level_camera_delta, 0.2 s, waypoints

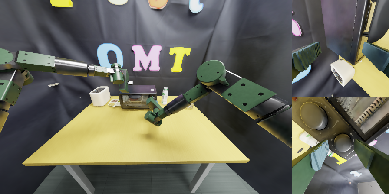R 72 347 651, 0 0 100, -70 -71 0, 53. L -159 233 673, 0 64 77, 1 77 -64, 86. Base. Camera 491, 0 44 90, 100 0 0

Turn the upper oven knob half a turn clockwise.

R493499507500499499501 L543495505493501500499 B500500499
